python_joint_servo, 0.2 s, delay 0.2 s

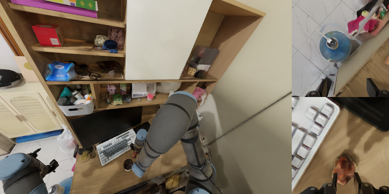R joints -52 -128 -137 -3 91 78, 397 -157 64, 2 4 -100, -64 -76 -4, 30. L joints -56 -87 -153 -21 92 -11, 334 379 222, 12 12 -98, 70 -71 0, 65. Camera 76 0 971, 72 -33 -61, -29 -94 15
right.servo_j([-0.908, -2.227, -2.397, -0.046, 1.594, 1.359])
right.gripper.move(0.030)
left.servo_j([-0.979, -1.512, -2.667, -0.360, 1.605, -0.194])
left.gripper.move(0.065)

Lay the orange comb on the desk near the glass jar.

right.servo_j([-1.099, -2.075, -2.337, -0.238, 1.606, 1.343])
left.gripper.move(0.064)
